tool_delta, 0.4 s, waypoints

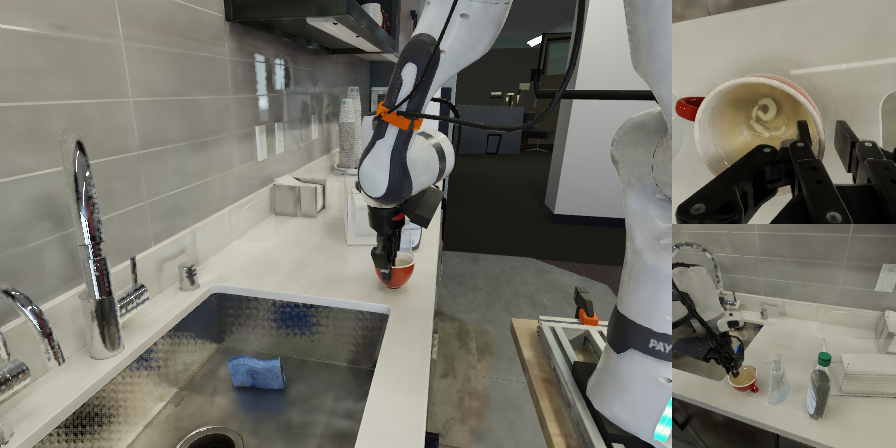R 114 373 832, 8 98 16, -40 18 -90, 25. Camera 427, 0 30 95, 100 0 0

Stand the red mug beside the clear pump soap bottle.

R497500496500499501521
